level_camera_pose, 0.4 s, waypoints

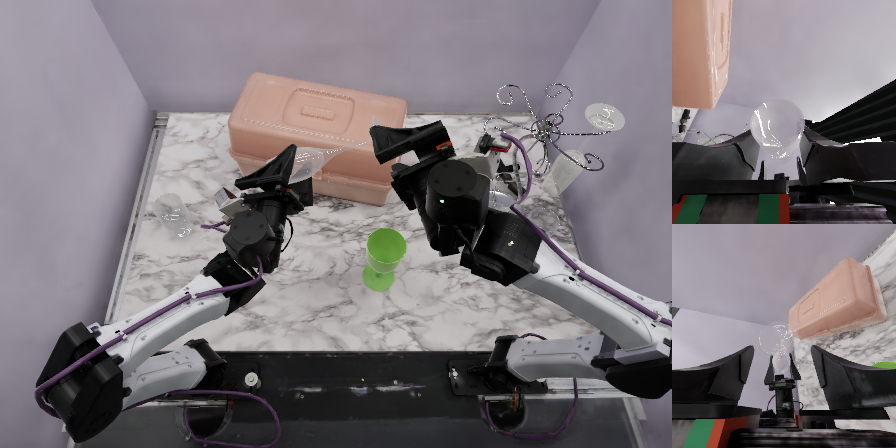R 99 535 446, -15 12 98, 46 89 -4, 91. L -61 611 482, 10 -11 99, -45 -89 -5, 55. Camera 955, 1 87 50, 100 -2 0
R525634362485512598546589496091 L485653370510489599455411495055

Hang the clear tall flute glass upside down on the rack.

R523633367481511598545589499091 L485653370510489599455411495014
